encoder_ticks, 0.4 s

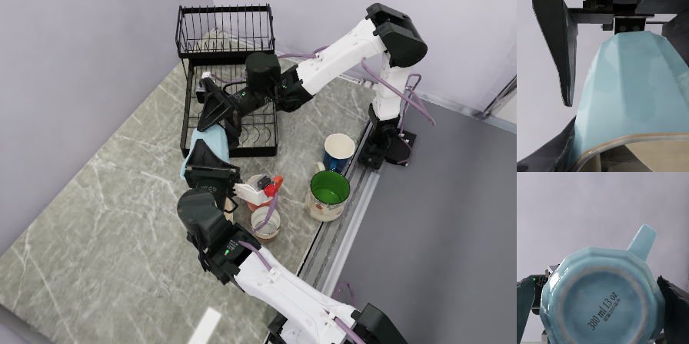R joints 36 99 61 38 -27 91, 333 76 294, 44 90 0, -1 1 -100, 87. L joints -13 62 38 22 55 90, 307 114 322, 36 -93 -1, -2 0 -100, 14. Camera 32 390 862, 25 -44 -86, -88 -47 -1
2453,3170,2737,2475,1737,3086,87,1904,2752,2485,2302,2676,3067,14

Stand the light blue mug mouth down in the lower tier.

2455,3172,2741,2460,1757,3088,46,1900,2752,2486,2300,2676,3065,0
